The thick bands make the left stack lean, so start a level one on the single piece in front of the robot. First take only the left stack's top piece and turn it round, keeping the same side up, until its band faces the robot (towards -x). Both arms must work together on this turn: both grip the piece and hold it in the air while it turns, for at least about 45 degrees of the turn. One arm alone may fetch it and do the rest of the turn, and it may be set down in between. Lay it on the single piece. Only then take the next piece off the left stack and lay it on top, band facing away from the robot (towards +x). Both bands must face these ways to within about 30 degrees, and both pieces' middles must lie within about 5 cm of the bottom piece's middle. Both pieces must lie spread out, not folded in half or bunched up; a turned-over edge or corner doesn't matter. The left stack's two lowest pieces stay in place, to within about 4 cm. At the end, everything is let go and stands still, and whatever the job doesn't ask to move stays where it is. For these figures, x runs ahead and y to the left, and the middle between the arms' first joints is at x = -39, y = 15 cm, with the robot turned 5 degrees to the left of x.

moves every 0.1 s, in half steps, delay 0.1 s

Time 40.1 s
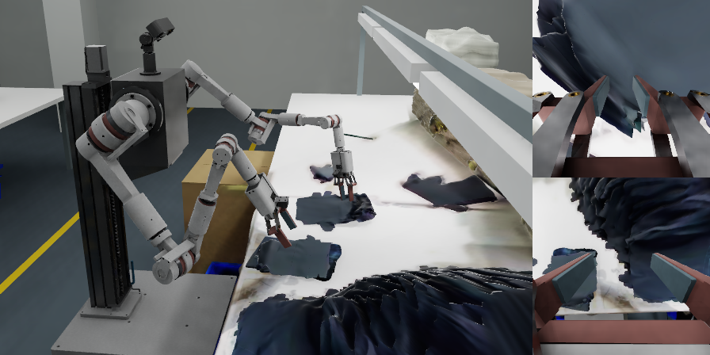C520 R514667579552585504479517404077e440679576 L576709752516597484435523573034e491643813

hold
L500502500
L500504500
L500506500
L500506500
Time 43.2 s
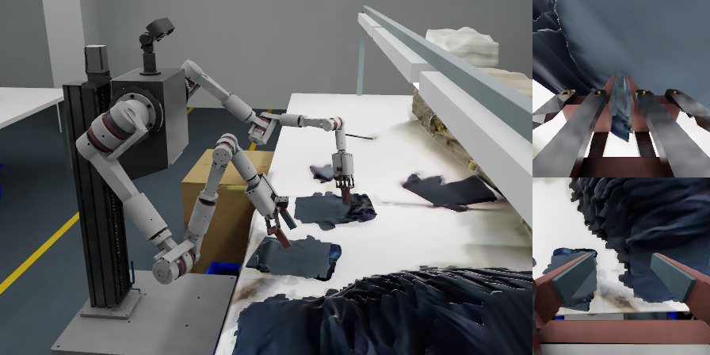C520 R514667579552585504479517404077e440679576 L573710753504600491433509574009e495638805

L486468495514498526492
L483462495514496523492
L477458498514498521492
L470456497511498515492
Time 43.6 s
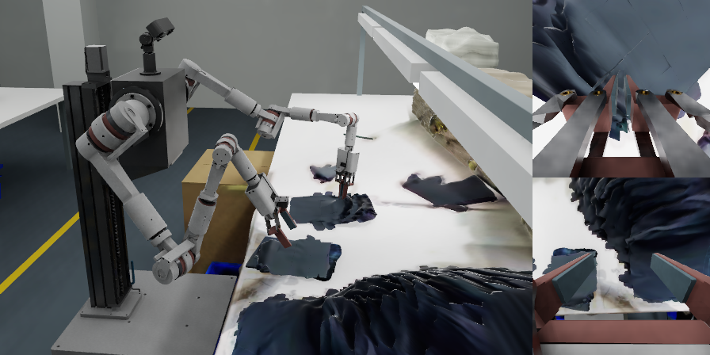C520 R514667579552585504479517404077e440679576 L569704753488599501432491572009e501629796

L464452497509498511492
L457446499506500505492
L453440501
L448436504
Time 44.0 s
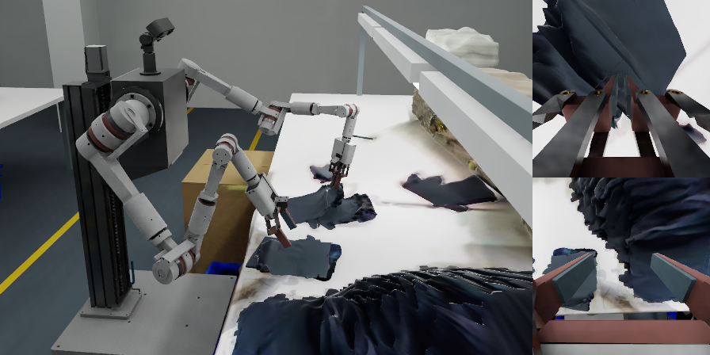C520 R514667579552585504479517404077e440679576 L559692753482598505432484572009e502627796

L442430504498500496492e483524539
L442422501494500495492e482524538
L442420496491502495492
L448412488488502489492
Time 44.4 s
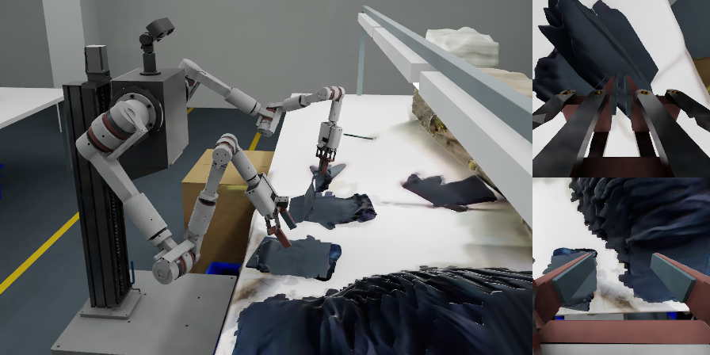C520 R514667579552585504479517404077e440679576 L546676753485599502432488572009e499630804

L452406481485502487492
L458408472487502485492
L464412462485502484492
L471428460485502484492
